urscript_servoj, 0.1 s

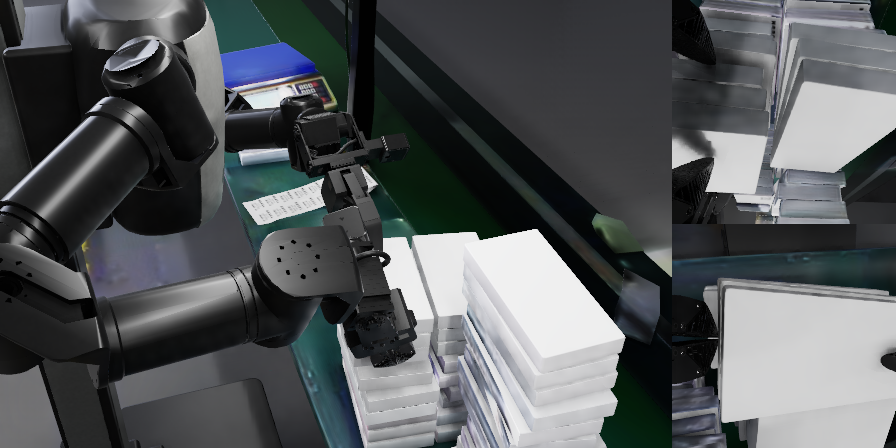R joints 67 -46 -52 -139 1 8 61, 255 -360 198, 34 36 -87, 94 -16 31, 0. L joints -18 19 -45 -115 125 32 55, 288 -182 215, 8 -83 -55, 0 -55 83, 86. Camera -41 -1039 926, 25 79 -57, 95 -30 0
servoj([1.1648, -0.7942, -0.9135, -2.4310, 0.0243, 0.1458, 1.0689]) # right
rq_move(255) # right
servoj([-0.3210, 0.3373, -0.7865, -1.9996, 2.1751, 0.5545, 0.9570]) # left
rq_move(18) # left

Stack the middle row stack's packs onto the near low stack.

servoj([1.1512, -0.7959, -0.8647, -2.3925, 0.0328, 0.0955, 1.0130]) # right
servoj([-0.3475, 0.3163, -0.8045, -1.9644, 2.1469, 0.5745, 0.9331]) # left
rq_move(28) # left
